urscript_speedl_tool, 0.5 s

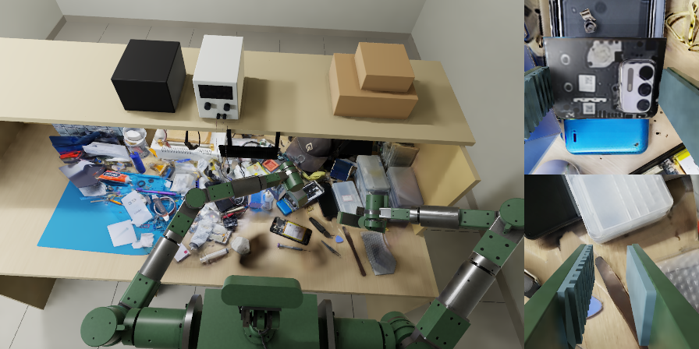R 387 1095 528, 10 88 46, 98 1 -22, 21. L 168 1148 659, 20 97 13, 54 0 -84, 67. Camera 1195, 2 83 56, 100 -3 0

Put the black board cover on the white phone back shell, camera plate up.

speedl(in_tool([0.000, 0.000, 0.000, 0.00, 0.00, 0.00]), a=5) # right
rq_move(196) # right
speedl(in_tool([-0.006, -0.001, 0.021, -0.01, 0.00, -0.01]), a=5) # left
rq_move(18) # left
